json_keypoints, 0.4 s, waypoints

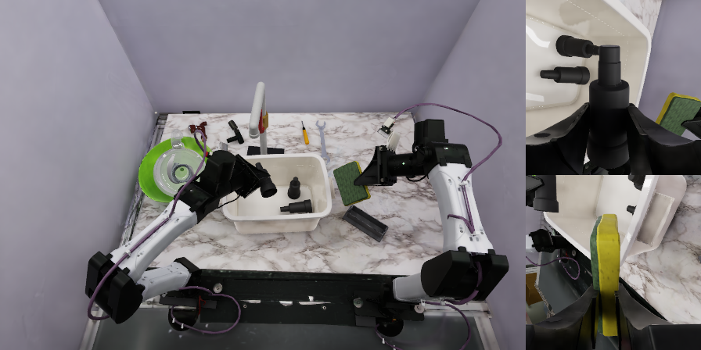R 274 -177 280, 25 78 -57, 38 -62 -69, 13. L 286 101 234, 72 -46 -52, 26 -51 82, 37. Camera -162 30 974, 53 8 -85, 10 -99 -3
{"right": {"points": [243.8, -271.4, 348.3, 267.3, -167.1, 291.4, 280.0, -187.6, 268.7]}, "left": {"points": [199.3, 155.4, 296.3, 293.6, 86.2, 257.3, 278.5, 115.2, 210.8]}}

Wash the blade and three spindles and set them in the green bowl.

{"right": {"points": [244.0, -271.4, 348.2, 269.9, -171.2, 286.8, 277.5, -183.5, 273.0]}, "left": {"points": [194.6, 154.2, 297.4, 283.7, 94.2, 243.1, 278.4, 104.4, 226.7]}}
